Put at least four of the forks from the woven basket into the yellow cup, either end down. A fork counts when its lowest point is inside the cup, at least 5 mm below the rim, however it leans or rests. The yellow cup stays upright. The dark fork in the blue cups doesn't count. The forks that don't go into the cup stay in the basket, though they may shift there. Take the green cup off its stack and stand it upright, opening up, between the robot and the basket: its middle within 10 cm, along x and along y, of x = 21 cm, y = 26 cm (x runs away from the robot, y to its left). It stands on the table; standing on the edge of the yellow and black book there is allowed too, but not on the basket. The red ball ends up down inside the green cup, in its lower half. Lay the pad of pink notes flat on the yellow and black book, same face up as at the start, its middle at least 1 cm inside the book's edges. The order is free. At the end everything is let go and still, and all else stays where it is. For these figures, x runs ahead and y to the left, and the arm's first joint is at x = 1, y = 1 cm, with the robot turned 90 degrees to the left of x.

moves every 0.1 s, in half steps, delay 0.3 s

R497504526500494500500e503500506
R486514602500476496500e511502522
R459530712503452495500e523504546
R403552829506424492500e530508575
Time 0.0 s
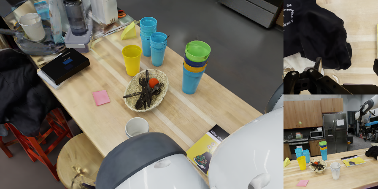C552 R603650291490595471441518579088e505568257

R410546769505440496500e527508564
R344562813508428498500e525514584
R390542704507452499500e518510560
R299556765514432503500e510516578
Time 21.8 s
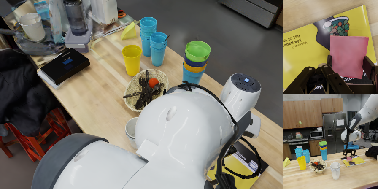C552 R556696341500600500464500593056e493569263

R501502503
R501502503
R501502503
R501502503
R501502503
R501526503
R501548503
R501558503
R501560498
R504542497
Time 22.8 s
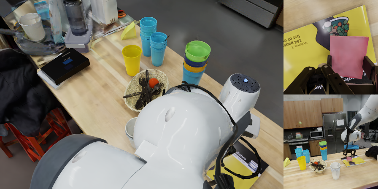C552 R556697342501600500464500593056e493569263

R506524497
R509510496496500498519
R509502496497500496519
R509500496497500496519
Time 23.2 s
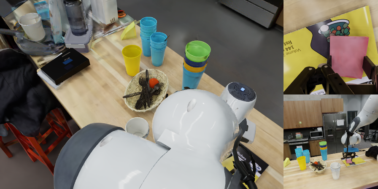C552 R555704342499600501464498593056e498569267

R509500496497500496511
R505466498498498499500
R501432503
R478416524507484499500
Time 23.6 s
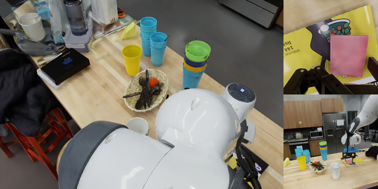C552 R556705342499600501465499594074e499569267

R457412543513472500500
R433430557520460501500
R420448564523456503500
R434468546518464505500
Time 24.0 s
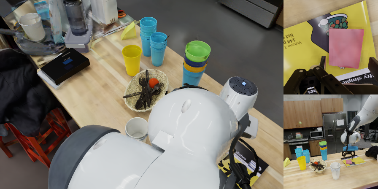C552 R557699344501600502462499593075e496569265

R440476548520464506460
R442480553522462505460
R454484543520468504460
R448482550520464504463
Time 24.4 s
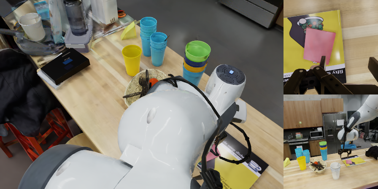C552 R547691354501599510446492584073e490569261

R443482556523460503472
R452484547520468504482
R447484553520466504491
R443484560522462505500
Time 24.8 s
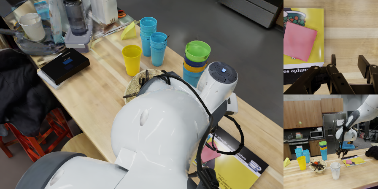C552 R540689361498598518433485573038e490569260

R454486552520466506500
R450486559520464504500
R446484566522460505500
R455486558520468506500
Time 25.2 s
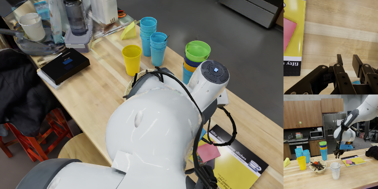C552 R533687368495596527422479559024e490569259

R450486564520466504500
R447484569523462503500
R454486560520466504500
R450486564520464504500
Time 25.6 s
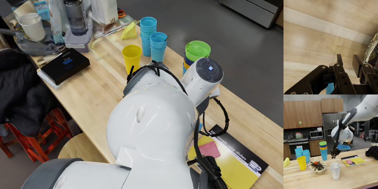C552 R526685376489594533414475544024e492569261

R449484570522462505500
R456488561520468504500
R458488561519468503500
R461490556519470503500
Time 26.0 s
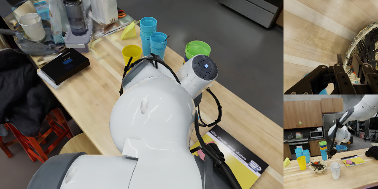C552 R518683384483591539408471526024e494569263

R462488554519472503500
R467490548516476504500
R473492542514478503500
R477492538512482502500
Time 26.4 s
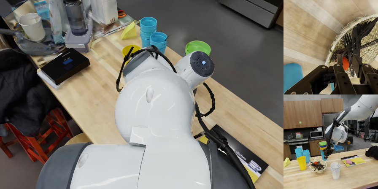C552 R512681391477587543405470510024e496569267

R480492533512484504500
R482492529510486503500
R481492526510486503500
R482492525509486505500
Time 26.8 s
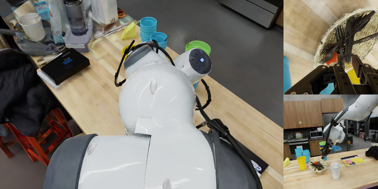C552 R508680396473585544405469500024e498569270

R481492524509488505500
R485494519509490505500
R488496514506492506500
R490496510506494506500
